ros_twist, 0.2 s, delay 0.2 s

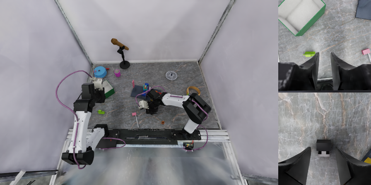R 190 -44 27, -9 48 -87, 98 18 0, 52. L 216 294 236, 71 -7 -70, -10 -99 -1, 22. Camera -173 0 971, 50 5 -87, 1 -100 -5

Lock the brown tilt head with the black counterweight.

right_twist: {linear: {x: 0.001, y: 0.002, z: 0.015}, angular: {x: 0.07, y: -0.04, z: 0.03}}
right_gripper: {position: 0.052}
left_twist: {linear: {x: 0.000, y: 0.000, z: 0.000}, angular: {x: 0.00, y: 0.00, z: 0.00}}
left_gripper: {position: 0.022}
